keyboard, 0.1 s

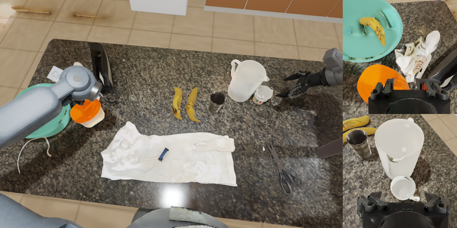R 460 731 452, -41 86 28, 55 -1 83, 90. L -357 732 415, -33 87 36, 42 -20 89, 46. Camera 886, 0 91 41, 100 0 0

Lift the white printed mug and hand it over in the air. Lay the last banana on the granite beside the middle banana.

R> r1 L> a27 f3 w2 q5
